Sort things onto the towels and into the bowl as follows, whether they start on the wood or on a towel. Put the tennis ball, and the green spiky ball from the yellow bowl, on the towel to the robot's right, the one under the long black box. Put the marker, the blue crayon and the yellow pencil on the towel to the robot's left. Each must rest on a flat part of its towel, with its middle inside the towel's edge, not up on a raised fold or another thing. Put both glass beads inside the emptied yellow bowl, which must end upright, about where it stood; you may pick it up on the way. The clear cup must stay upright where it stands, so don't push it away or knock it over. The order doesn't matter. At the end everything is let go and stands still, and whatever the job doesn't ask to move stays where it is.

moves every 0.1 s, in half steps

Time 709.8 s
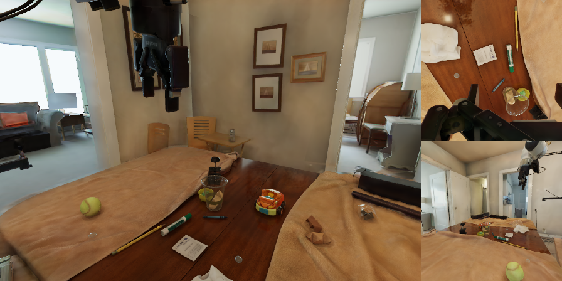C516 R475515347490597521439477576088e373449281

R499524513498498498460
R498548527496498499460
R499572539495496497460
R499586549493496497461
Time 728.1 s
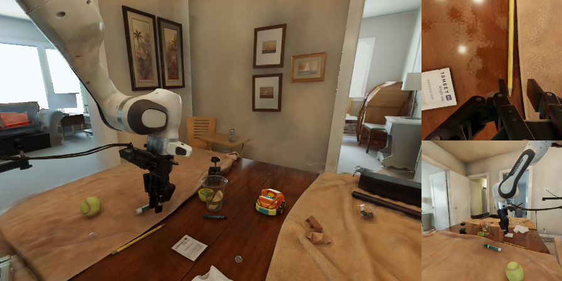C516 R456596387485598484428500569031e410451328

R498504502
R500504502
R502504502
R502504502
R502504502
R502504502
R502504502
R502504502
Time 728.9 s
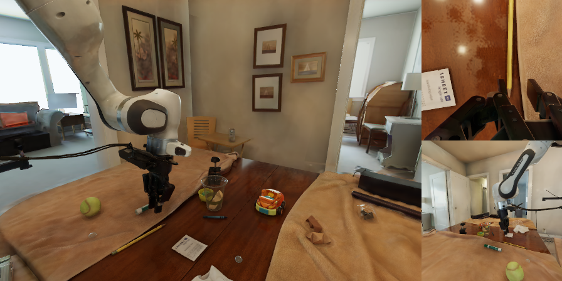C516 R456596387485598484428500569031e410452329

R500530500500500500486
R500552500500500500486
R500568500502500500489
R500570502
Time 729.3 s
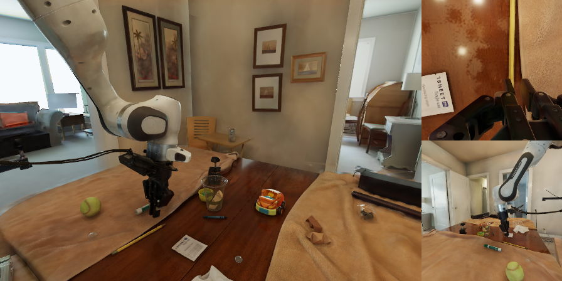C516 R455602386485597484428500570016e412453331

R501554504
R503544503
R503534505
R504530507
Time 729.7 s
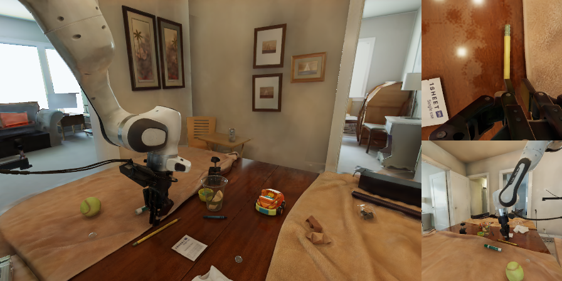C516 R455608385485597483428501570016e414456335

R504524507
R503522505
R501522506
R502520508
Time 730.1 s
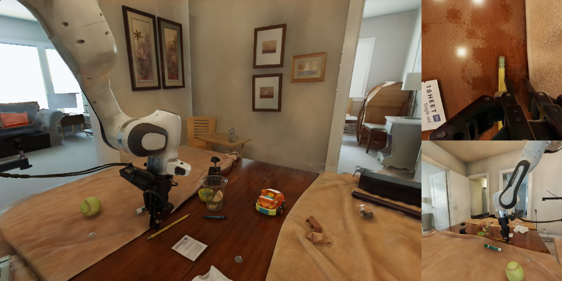C516 R455611385485597483428501570016e415457336

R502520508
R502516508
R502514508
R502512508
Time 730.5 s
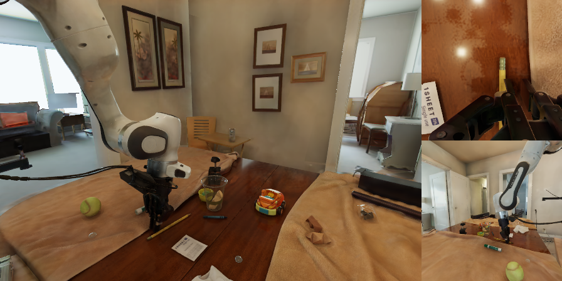C516 R454612385485597483428501570016e416457337

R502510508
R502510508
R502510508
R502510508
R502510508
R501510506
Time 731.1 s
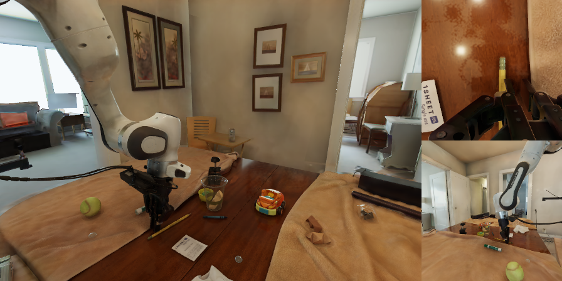C516 R455613386485598484428500570016e416457337

R501510504
R501510504
R501510504
R501510504
R501510504
R501510504
R501510504
R501510504
R501510504
R501488504
R501466504503500497500
R524444515510500490500
R547422526518502481500
R558440528522504479500
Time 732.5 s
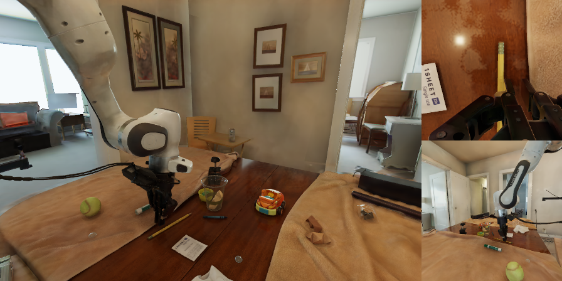C516 R459609390490599491428500570016e415456336

R558466520520504479500
R549494509514502482500
R535506502509502488500
R522516497505500493500
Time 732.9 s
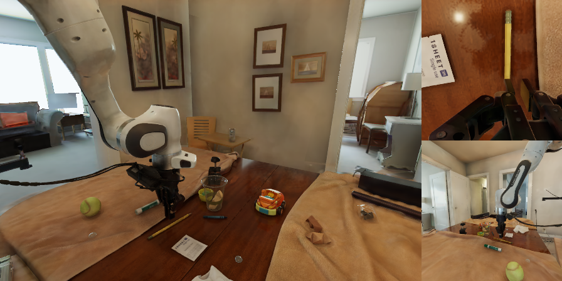C516 R466608394499600500430499571016e415456335

R513520495
R509520494
R507516494
R507514494
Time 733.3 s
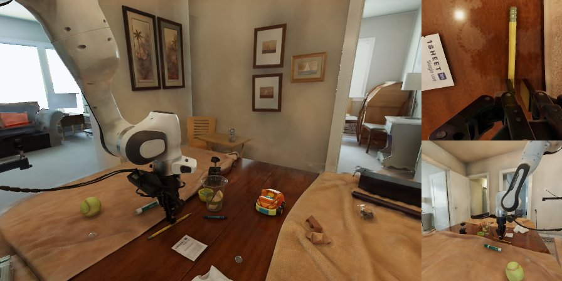C516 R466612393500600500430500571016e417458337

R507510496
R507504496
R508502498
R508500498
